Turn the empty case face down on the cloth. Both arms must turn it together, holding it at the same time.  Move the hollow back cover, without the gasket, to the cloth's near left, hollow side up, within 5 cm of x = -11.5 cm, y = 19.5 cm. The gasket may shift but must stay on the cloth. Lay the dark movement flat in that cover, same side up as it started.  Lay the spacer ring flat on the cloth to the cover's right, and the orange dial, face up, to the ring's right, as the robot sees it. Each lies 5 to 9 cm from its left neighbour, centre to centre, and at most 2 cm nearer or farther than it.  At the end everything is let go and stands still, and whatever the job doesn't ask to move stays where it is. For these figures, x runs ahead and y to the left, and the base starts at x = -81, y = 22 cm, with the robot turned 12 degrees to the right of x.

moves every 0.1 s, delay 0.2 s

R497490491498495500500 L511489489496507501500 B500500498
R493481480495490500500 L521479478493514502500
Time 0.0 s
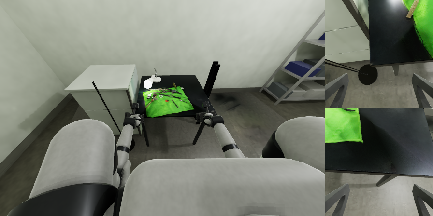C546 R581663387508566575598483504089e575610268 L446664384488567574598519498089e455610267

R494475475494488500500 L526474472491518501500
R493479473493488500500 L523479469490517502500
R492484470492487501500 L524478469490517502500
R492481472492487501500 L526476470490518502500
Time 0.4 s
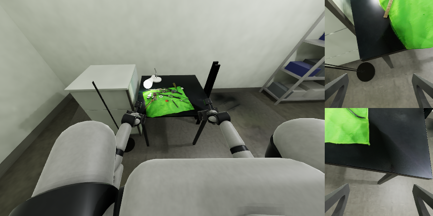C546 R578651380498570572597484518089e583608263 L455655375502574567595520475089e446608262

R493479473493488500500 L524475471490518502500
R495477474494488500500 L524475471490518502500
R494478473493488500500 L523471474491517503500
R494479472492488500500 L524472473491517503500
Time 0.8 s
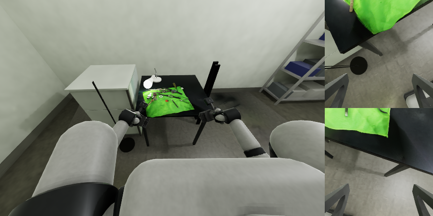C546 R574642370485575564592488536089e593604258 L466646362516583553585516450089e434601260

R494478473493488501500 L524472473491518502500
R494478474493488500500 L523472473491518502500
R493479473493487500500 L522472473491517503500
R493478473493487500500 L523471474492517502500e482454523
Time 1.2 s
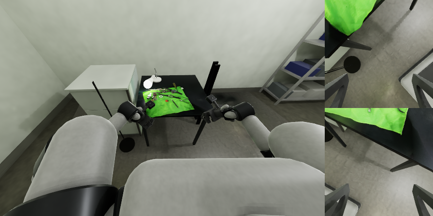C546 R572632360475581554585492552089e603597256 L477636351525590536570509429089e425588266

R495478473493488500500 L524470475492517502500e485450525
R492479472492488501500e524468498 L519469478493517503500
R495489482495493500500e516477499 L511478491497510502500
R501498493498497498500 L503490498500503501500
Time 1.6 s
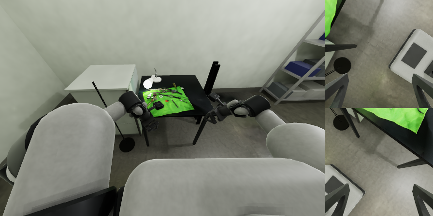C546 R569623351466584543577498564089e610589255 L486627340529594518553500415089e420575272

R502502500
R501502499
R500503499
R501502499
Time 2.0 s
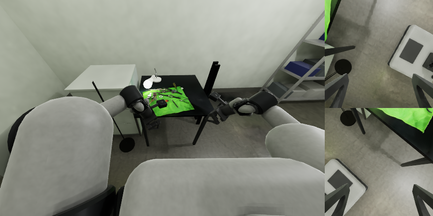C546 R568621349465585539574499567089e614584255 L488623338529594515547499412089e419569275

hold
hold
hold
B505500500
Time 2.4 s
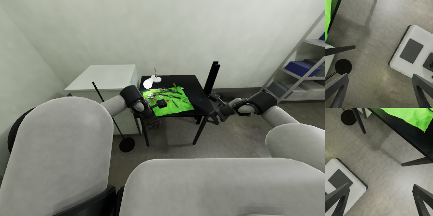C546 R568621348465585539574499568089e614584255 L488623338529594515548499412089e419569276

B510500500
B515500500
B518500500
B520500500
B520500500
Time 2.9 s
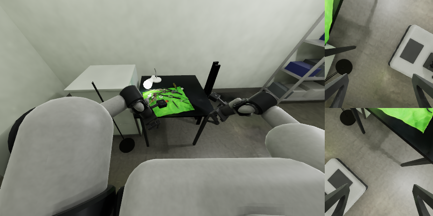C546 R571617348465585539574499568089e616579254 L490619337529594515548499412089e421565275

B520500500
B520500500
B520500500
B519500500
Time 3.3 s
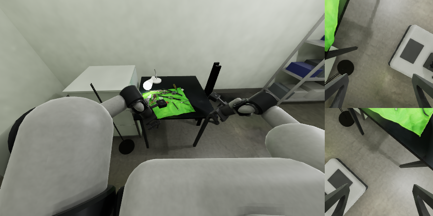C546 R572619347465585539573499568089e618581254 L491621336529594515548500412089e422567273

B519500500
B519500500
B519500500
B520500500
